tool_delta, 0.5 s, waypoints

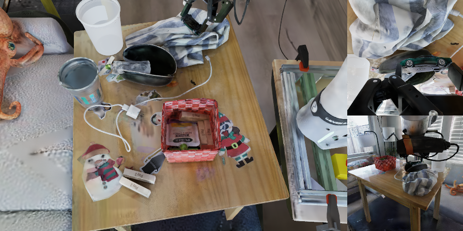R 46 544 553, -46 82 -35, 66 5 -75, 69. Camera 660, -1 89 45, 100 1 0

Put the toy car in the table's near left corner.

R402625519482549448459
